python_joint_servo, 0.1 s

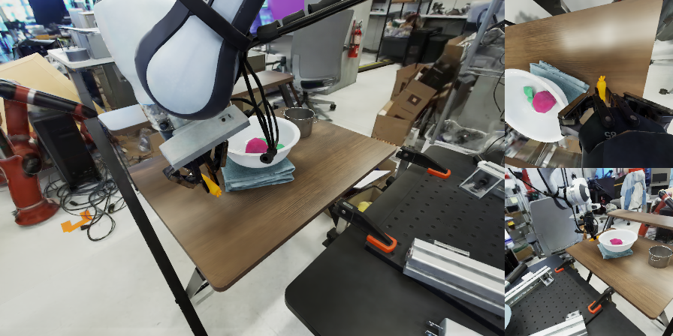R joints 25 48 4 -96 -21 136 45, 579 271 49, -1 -22 -98, 3 98 -22, 20. Camera 204 454 379, 63 -51 -58, -64 -77 -3
arm.servo_j([0.431, 0.830, 0.061, -1.673, -0.363, 2.377, 0.784])
arm.gripper.move(0.020)

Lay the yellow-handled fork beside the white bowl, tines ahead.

arm.servo_j([0.417, 0.880, 0.061, -1.648, -0.373, 2.411, 0.750])
arm.gripper.move(0.000)
